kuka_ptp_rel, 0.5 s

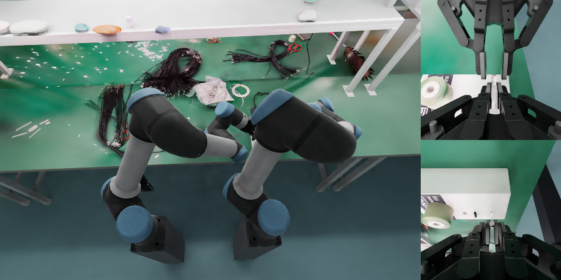R joints -227 -77 116 -94 -60 36, 434 -335 119, 3 71 -71, -100 4 -1, 22. L joints -234 -55 108 -181 -115 29, 435 -298 103, -2 -70 -71, -100 3 0, 7. Camera -182 -23 1049, 53 -1 -85, -4 -100 -1

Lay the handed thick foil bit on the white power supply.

R: PTP_REL {A1 0.04, A2 -0.01, A3 -0.01, A4 0.00, A5 0.02, A6 0.05}
L: GRIP(0.3)
